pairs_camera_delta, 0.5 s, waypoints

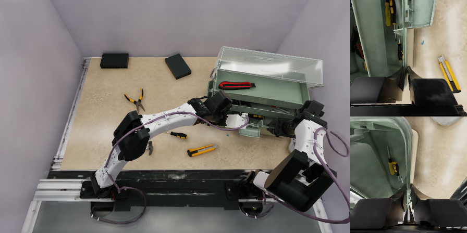R 427 51 837, 11 12 99, -18 98 -10, 11. L 197 10 858, 60 16 79, -16 98 -8, 11. Camera 864, 0 -48 -88

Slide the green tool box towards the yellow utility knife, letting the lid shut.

R: position x=-18 y=-6 z=+3 rotation rx=+0.1 ry=-0.2 rz=-0.7 grip=-11 | L: position x=-19 y=-3 z=+2 rotation rx=+0.1 ry=-0.3 rz=-0.7 grip=-11
